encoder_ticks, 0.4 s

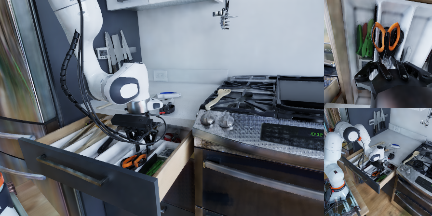R joints 11 20 -5 -139 5 160 -21, 481 42 -99, -1 -1 -100, -36 93 0, 44. Camera 39 -502 318, 68 65 -33, 68 -73 -6
2170,2273,1994,462,2109,3870,1814,44

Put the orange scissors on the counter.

2159,2288,2005,457,2124,3898,1804,44
